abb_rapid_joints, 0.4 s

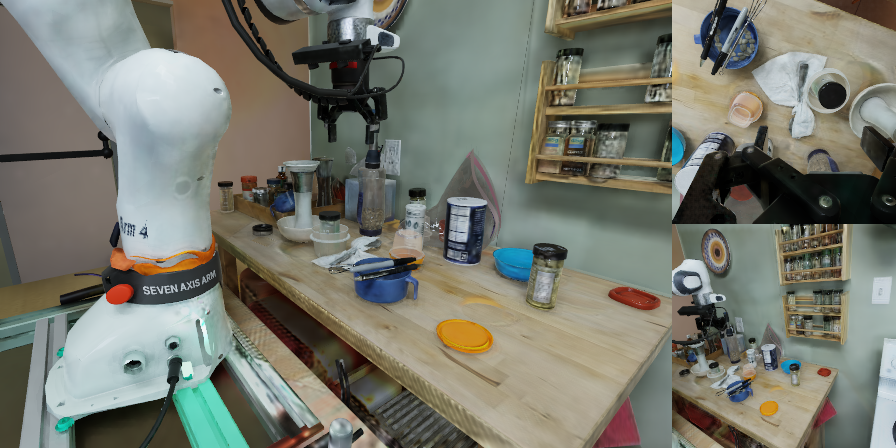R joints 8 -32 4 -150 4 121 -8, 373 86 267, 5 3 -100, -30 95 2, 87. Camera -90 -485 308, 57 77 -28, 80 -60 0
MoveAbsJ [7.9,-32.4,4.0,-149.5,4.3,120.9,-8.3], vmax, fine, tool0;
g_MoveTo 86.8;

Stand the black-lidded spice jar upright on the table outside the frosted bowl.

MoveAbsJ [10.3,-26.0,8.5,-151.6,5.3,127.7,-4.4], vmax, fine, tool0;
